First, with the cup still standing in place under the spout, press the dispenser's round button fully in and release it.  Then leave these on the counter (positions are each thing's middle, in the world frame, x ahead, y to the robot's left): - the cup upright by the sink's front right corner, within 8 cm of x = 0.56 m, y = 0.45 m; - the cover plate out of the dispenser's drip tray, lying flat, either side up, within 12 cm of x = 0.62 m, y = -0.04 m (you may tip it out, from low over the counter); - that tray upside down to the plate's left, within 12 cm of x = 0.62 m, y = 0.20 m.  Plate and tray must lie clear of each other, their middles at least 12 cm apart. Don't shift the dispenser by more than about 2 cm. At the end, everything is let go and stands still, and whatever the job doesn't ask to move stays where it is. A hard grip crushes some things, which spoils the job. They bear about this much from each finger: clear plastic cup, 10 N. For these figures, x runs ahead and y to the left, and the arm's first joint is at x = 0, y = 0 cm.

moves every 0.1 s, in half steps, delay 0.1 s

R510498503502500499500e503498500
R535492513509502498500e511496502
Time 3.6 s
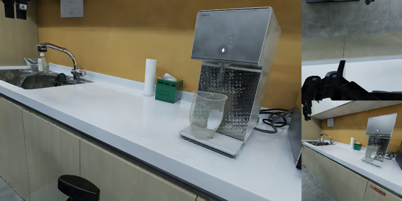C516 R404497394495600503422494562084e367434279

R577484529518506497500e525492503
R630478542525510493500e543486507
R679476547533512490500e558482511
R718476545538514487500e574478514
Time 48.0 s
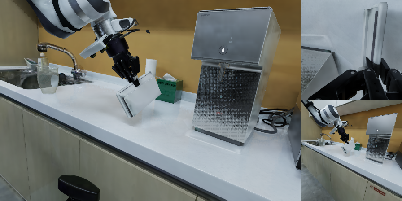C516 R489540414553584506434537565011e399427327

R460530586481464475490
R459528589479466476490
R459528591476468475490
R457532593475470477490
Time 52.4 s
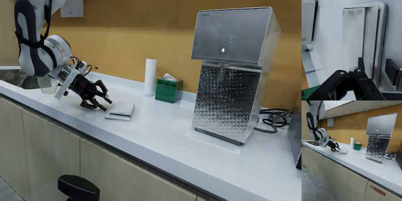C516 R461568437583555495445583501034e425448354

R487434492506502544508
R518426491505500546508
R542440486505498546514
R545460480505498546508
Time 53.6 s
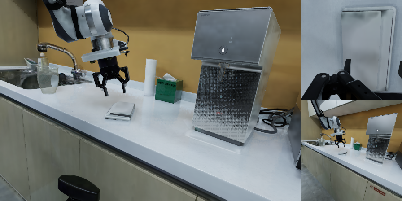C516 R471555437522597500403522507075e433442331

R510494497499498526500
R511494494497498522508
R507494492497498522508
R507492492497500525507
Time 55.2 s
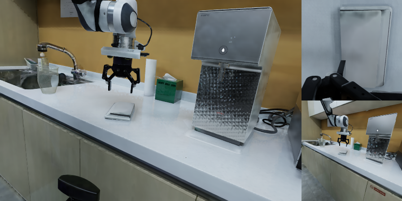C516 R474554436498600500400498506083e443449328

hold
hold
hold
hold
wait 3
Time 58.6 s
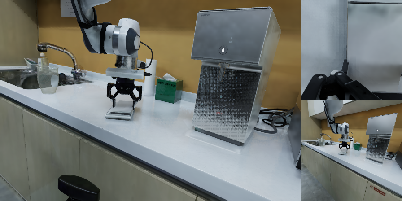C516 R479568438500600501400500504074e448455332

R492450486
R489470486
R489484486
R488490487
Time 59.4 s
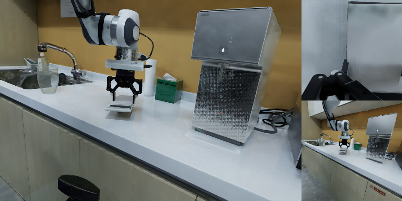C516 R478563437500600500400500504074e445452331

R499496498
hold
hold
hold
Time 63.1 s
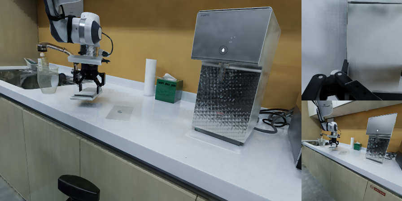C516 R432566467499600500400499501074e434456356

R496560521500506497490
R502544519502506496514
R505526519504506495510
R507514515504504495509
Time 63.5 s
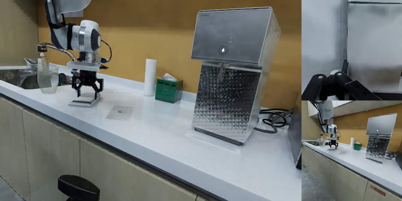C516 R431572468498600498400498502079e435460359

R505512514504504495500
R502512513504504495500
R502512513502504493500
R500510510502504496500
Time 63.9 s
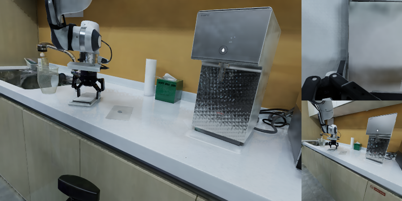C516 R431573468499600499400499503084e435460359

R500508507
R501504504
R503504500
R502504499
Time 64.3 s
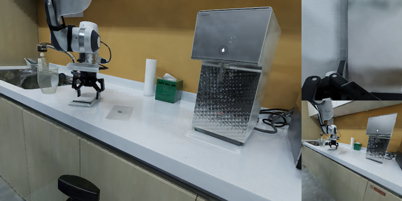C516 R431573469500600500400500504084e434460360

R502472496
R502440496
R501408482
R498382464
R498366438
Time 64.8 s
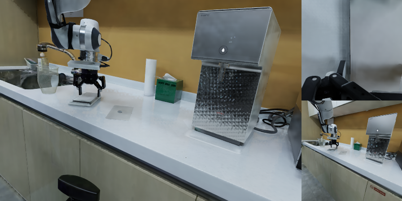C516 R432567472500600502400500506084e433457358

R498362418494494499500
R498368401493494498500
R497374394492494496500
R494412409490494497500
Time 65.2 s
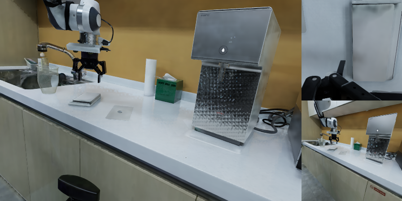C516 R433548466499600504400499506084e429448350

R493448428490494497500
R488478444492494499500
R486492455493494500500
R487494462494494502500
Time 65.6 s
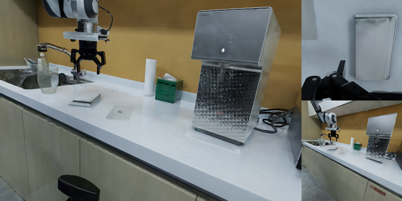C516 R434542461502600502400501506084e425442345

R490492467494494502500
R492488473496494501500
R495488481
R496490488
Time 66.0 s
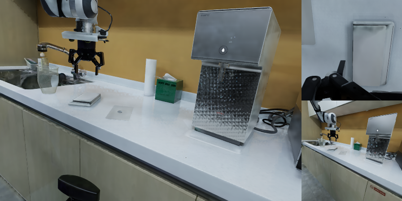C516 R432542457500600501400500504084e424441343

R498496494
hold
hold
R501502504
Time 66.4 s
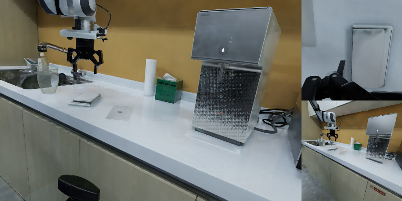C516 R432541456501600500400501503084e422439342

R501502504
R501502504
R499502506
R499502506
R499502506
R499502506
R499502506
R499502506
R499502506
R499500506
R502500506
R501498504
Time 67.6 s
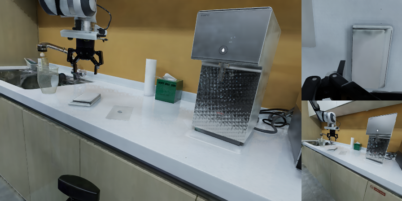C516 R432541456500600500400500503084e423440343

hold
hold
hold
hold
hold
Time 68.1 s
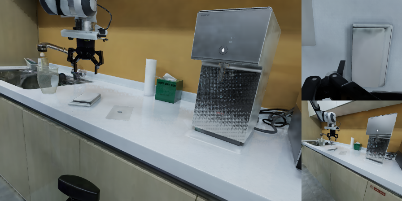C516 R432541457500600500400500503084e423440343

hold
hold
hold
hold
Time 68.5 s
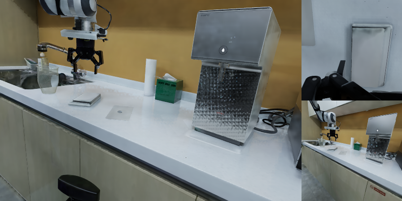C516 R432541457500600500400500503084e423440343

hold
hold
hold
hold
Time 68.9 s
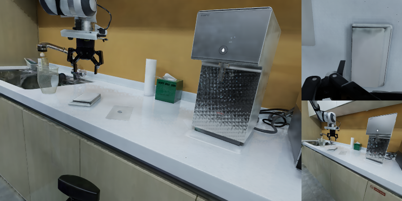C516 R432541457500600500400500503084e423440343

hold
hold
hold
hold
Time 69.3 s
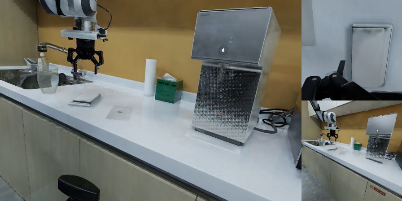C516 R432541457500600500400500503084e423440343

done
